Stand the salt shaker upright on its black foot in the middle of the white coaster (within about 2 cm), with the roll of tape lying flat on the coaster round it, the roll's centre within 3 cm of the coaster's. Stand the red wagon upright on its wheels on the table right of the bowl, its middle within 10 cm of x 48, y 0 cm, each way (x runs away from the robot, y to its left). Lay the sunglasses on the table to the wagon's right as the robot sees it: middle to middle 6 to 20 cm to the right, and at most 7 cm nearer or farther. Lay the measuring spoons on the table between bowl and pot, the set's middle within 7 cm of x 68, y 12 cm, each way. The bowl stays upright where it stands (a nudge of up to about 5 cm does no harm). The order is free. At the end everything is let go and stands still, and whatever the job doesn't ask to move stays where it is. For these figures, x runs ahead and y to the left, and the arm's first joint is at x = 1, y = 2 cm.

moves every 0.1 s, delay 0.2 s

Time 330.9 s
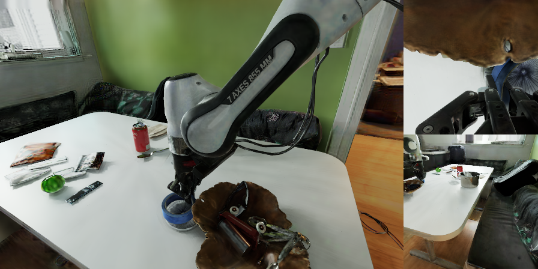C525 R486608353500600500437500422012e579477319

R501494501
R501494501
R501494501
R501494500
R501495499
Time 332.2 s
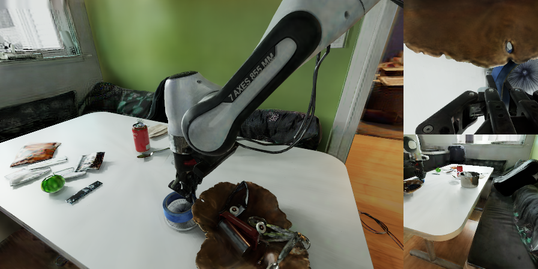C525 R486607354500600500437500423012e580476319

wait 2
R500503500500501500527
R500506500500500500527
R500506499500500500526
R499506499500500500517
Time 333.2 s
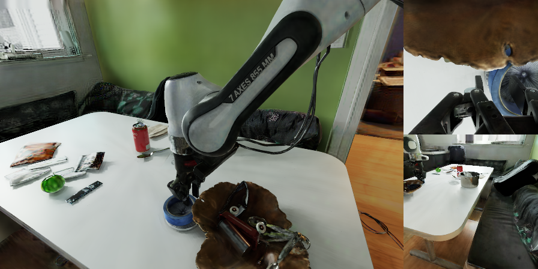C525 R487607353501600500436500423038e580475319

R502443498
R506440494
R518452482500501499500
R529464471501502498500
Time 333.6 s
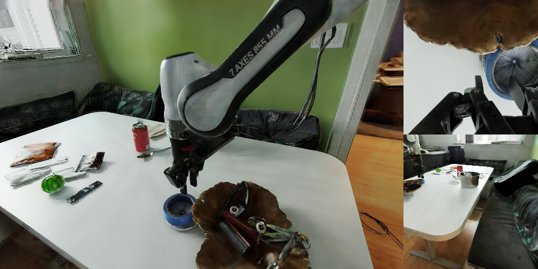C525 R485595354500600501436501423038e583470318

R543481456503502497500
R554492446504502496500
R558497440505503496500
R559498441506503498500
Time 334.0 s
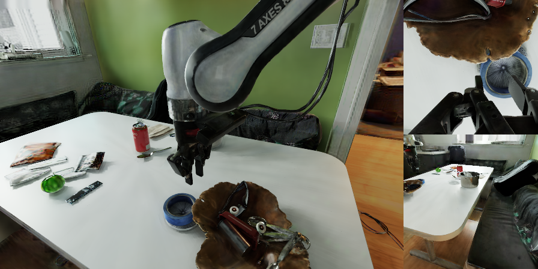C525 R492584346503600501435503424038e590460313

R553496450506503499500
R546495460505502500500
R533494473504502501500
R522495483503502502500
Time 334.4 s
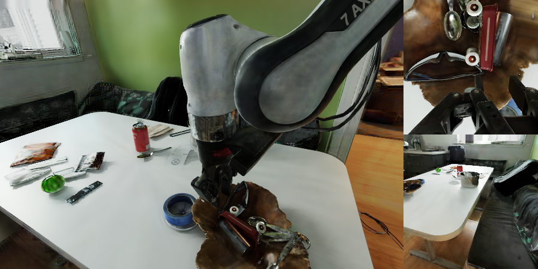C525 R508584328509599506434511426038e597450305

R510496493502501503500
R502498499501501503500
R497499502501500503500
R494499503501500503500
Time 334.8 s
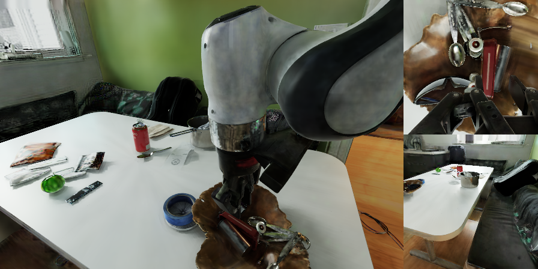C525 R517583322511599508433513427038e602445301

R493499502501500503500
R493499501500500503500
R494499501
R496499500
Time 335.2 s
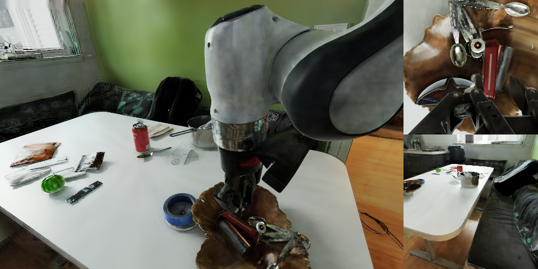C525 R517583322510599508433513427038e603445301

R498500499
hold
hold
hold
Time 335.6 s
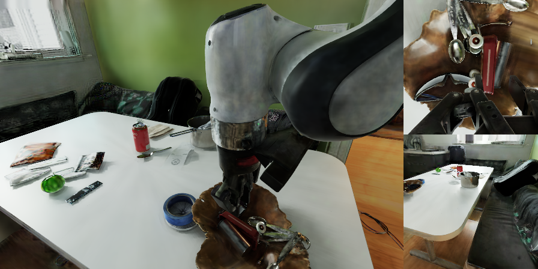C525 R516583322509599509433512427038e603445301

hold
R499509500
R499517501
R498527502
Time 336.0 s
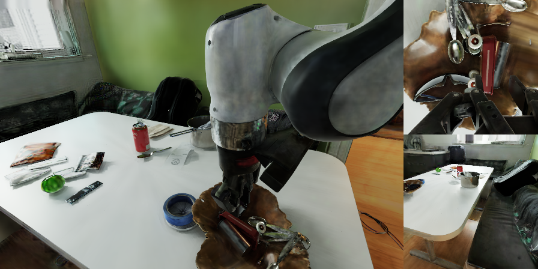C525 R515583322508599509433512427038e602445301

R498535503
R497535504
R497532504
R497526504
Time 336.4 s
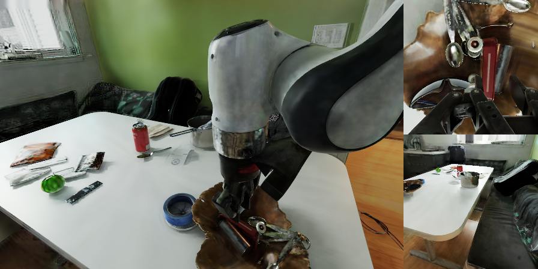C525 R516588322508599508432511427038e600447301

R497520504
R498515503
R499513503
R500511502
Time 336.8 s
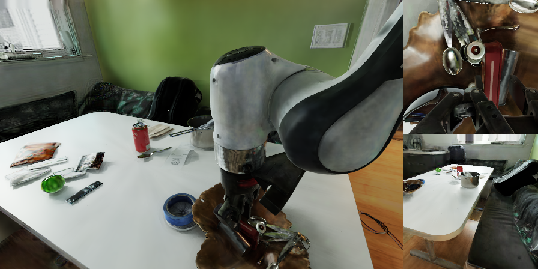C525 R517595323508599507432511427038e597450303

R500510502
R500509502
R499507502
R499506503
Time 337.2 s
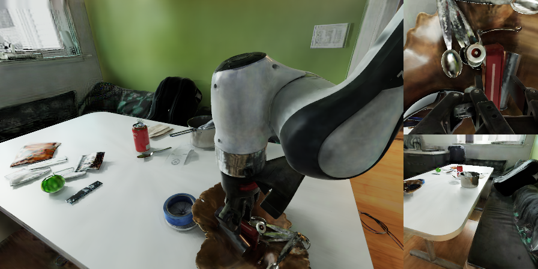C525 R517596322508599507432511427038e596450303

R498506503
R498506503
R498505502
R498504502
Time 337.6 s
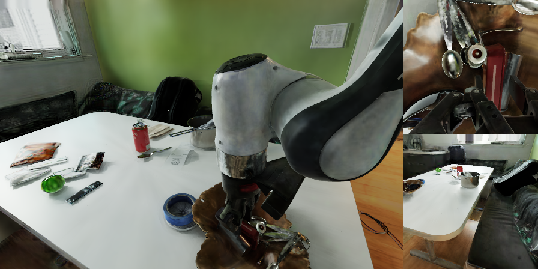C525 R518597323508599507433511427038e596450303

R497502501
R497500501
R497499501
R498499501
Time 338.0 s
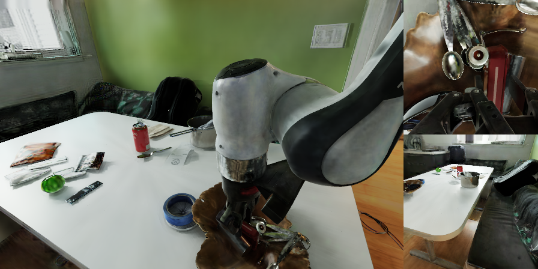C525 R518598323509599508433512427038e595451303

hold
hold
R501500500500500500462
R501500500500500500462
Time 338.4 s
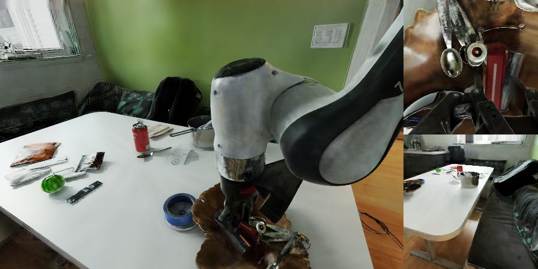C525 R517598323508599508433512427038e595451303

R501500500500500500465
R501500500500500500474
R501500500500500500477
R501500500500500500477
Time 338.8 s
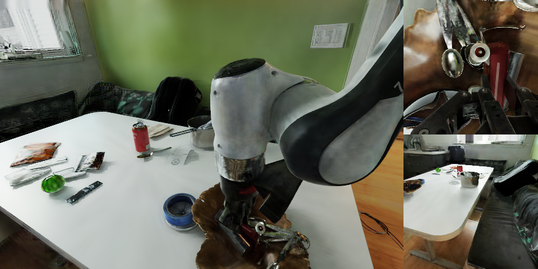C525 R517598323508599508433512427024e595451303

R501500500500500500477
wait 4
R502491501
R504482503
R504470503497500504490
R504459503493500508490
R507447502487500515490
R510439502483499520490
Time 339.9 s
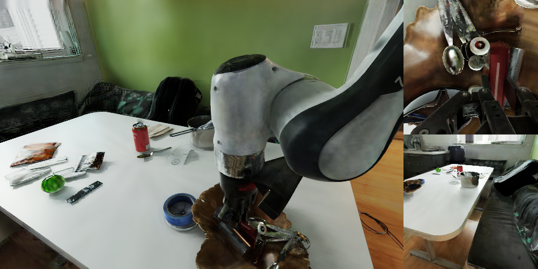C525 R516596324507599508432510427024e597450303

R522442511481499523490
R533449518482499524490
R532464516488498518490
R541477523490498517490
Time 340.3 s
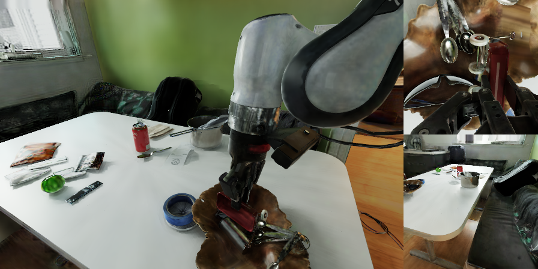C525 R517582326489599489431485429023e608443305

R532486516493498513490
R541490525490498516490
R550491534487498519490
R559490543484499522490
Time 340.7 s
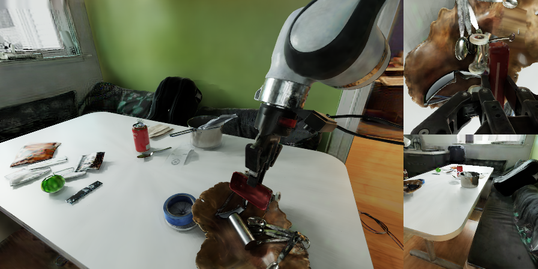C525 R526576334473594478434466433023e619438305

R563489551483499524490
R562488553483500525490
R559488551484500526490
R555490551484500527490
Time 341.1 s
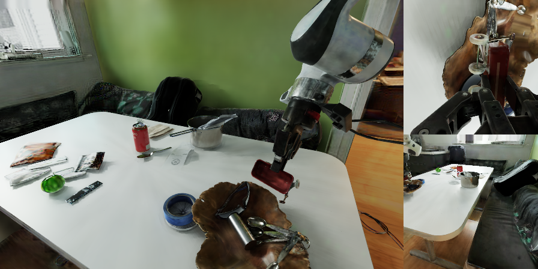C525 R545576348458583463442444441023e625437309

R547497550483500528490
R541503552482501528490
R533519548485500525490
R527533543487499521490
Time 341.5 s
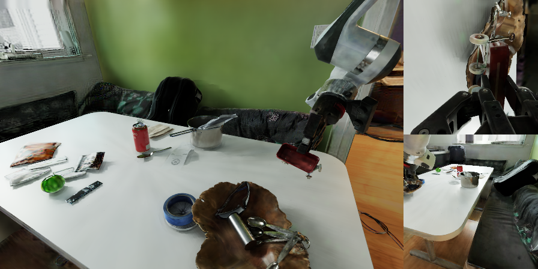C525 R565573361440563450457422455023e629440321

R517544533490498518490
R509549525491498516490
R502544518494498513490
R497537515497499510490
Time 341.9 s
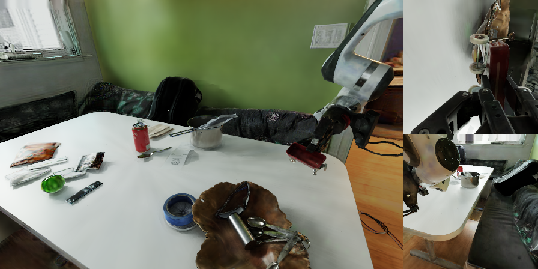C525 R576582371429543444471410467023e630453341

R493526512499499508490
R491517511501500507490
R490509511502500506490
R491505510502501506490
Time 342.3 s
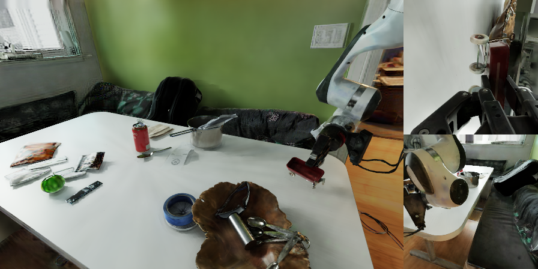C525 R579595373428537441475407472023e629466353

R491503510502501506490
R492502509502502506490
R492499508502502506490
R492497508502502506490
